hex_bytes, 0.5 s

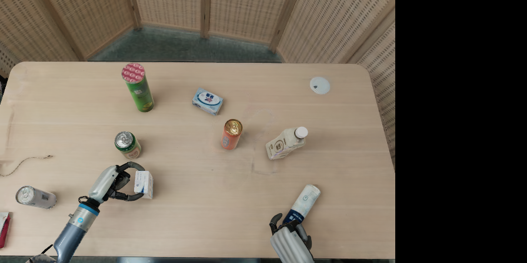R 274 827 36, 35 84 43, -77 -1 64, 85, tips -21 76 131, -34 149 139, -38 86 86, -50 82 73, -63 83 57. L -169 810 159, 98 20 2, -2 0 100, 61, tips -2 84 129, 10 141 143, 18 81 83, 34 79 73, 50 86 61. Camera 910, 0 93 37, 100 0 0

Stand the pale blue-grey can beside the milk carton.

8217EF8EB7F27D77ED3708008008008008008008008008008008008008008008008197F07F7808812800D71800800800800800800800800800800800800800800800
